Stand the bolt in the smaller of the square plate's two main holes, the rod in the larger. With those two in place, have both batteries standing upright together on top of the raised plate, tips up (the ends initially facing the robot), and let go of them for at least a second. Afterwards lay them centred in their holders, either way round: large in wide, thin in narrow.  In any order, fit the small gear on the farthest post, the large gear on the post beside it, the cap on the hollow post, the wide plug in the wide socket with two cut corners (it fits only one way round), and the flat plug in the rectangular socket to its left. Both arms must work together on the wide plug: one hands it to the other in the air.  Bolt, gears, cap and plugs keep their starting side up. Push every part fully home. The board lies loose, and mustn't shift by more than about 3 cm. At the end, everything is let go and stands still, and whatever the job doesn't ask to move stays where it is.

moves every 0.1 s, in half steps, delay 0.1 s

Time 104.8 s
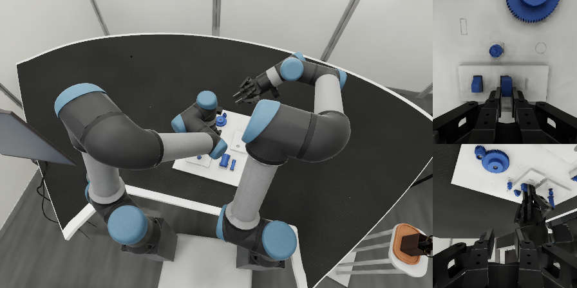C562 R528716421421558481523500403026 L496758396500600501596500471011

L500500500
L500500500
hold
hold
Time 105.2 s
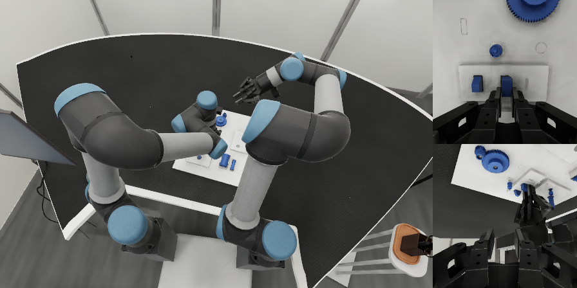C562 R528716421421558481523500403026 L496758396500600501596500471011

hold
hold
hold
L500500500
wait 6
L500500500499500498514
L500500500499500498509
L500500500499500498509
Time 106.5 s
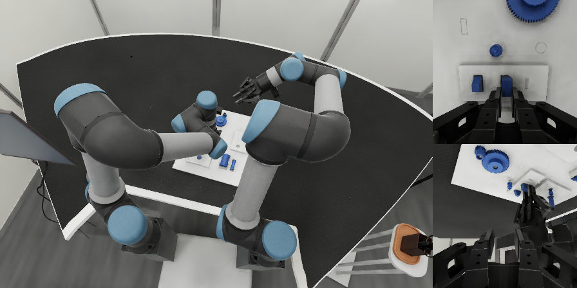C562 R528716421421558481523500403026 L496758396500600501596500471015

hold
L500482500
L500466500
L501426502
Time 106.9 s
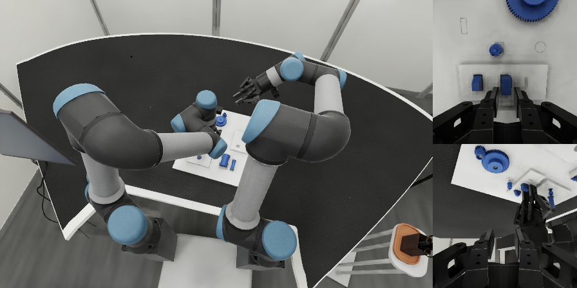C562 R528716421421558481523500403026 L496757395501600501596500471020

L501400502
L501376504
L501376502
L503394503
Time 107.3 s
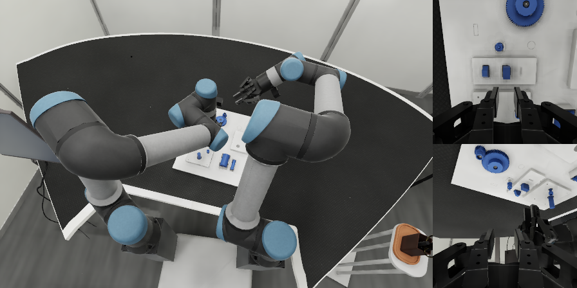C562 R528716421421558481523500403026 L496740395500600500596500471020

L503414503
L503452503
L503474503
L501494502
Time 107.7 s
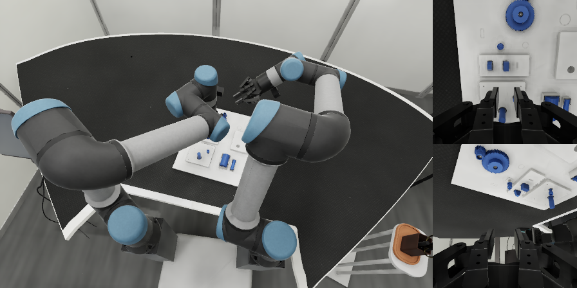C562 R528716421421558481523500403026 L496727395501600500596500471020

L501494502
L501496502
L503496501
hold
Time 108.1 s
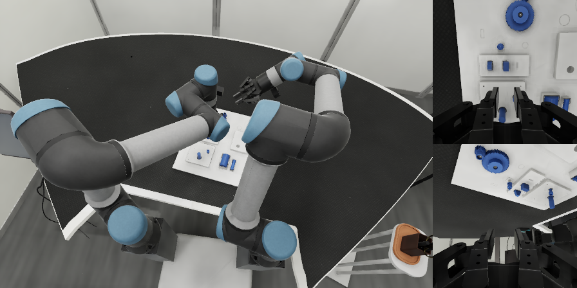C562 R528716421421558481523500403026 L496726395501600501596500471020

hold
hold
hold
hold
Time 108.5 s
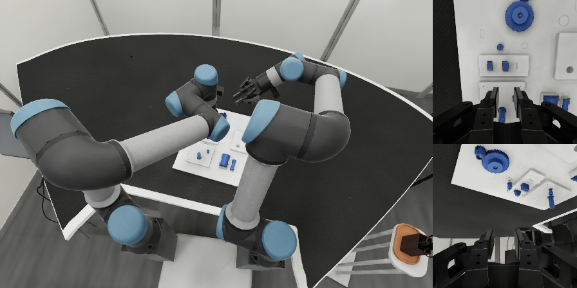C562 R528716421421558481523500403026 L496726395501600501596499471020

hold
hold
hold
hold
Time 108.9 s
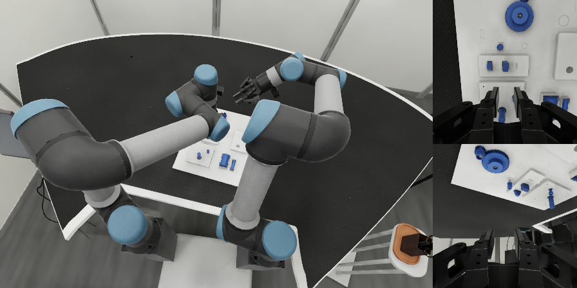C562 R528716421421558481523500403026 L496726396501600501596499471020

done
